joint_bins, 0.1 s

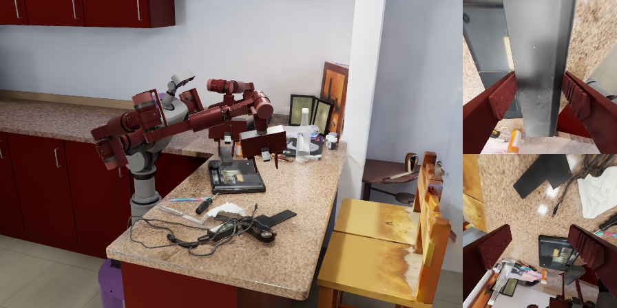R joints 51 64 -6 -52 120 95 93, 605 -260 194, 3 32 -95, -89 -42 -17, 72. L joints -50 101 -11 -76 -112 99 -27, 363 -45 142, -5 -3 -100, -90 -44 6, 51. Camera 983 -1678 778, -32 88 -34, 94 34 0

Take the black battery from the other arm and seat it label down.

126 137 121 137 122 128 156 200 130 130 131 120 130 124 120 24
